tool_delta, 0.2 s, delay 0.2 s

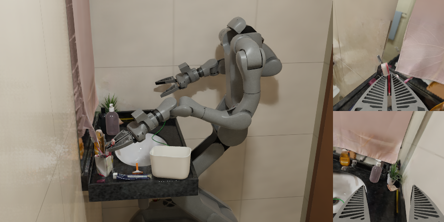R -40 612 2043, -92 36 -12, -24 -29 93, 119. L -245 705 1458, -79 40 -46, -58 -26 78, 6. Camera 836, 0 34 94, 100 0 0

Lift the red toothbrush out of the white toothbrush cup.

L540496481500500500494
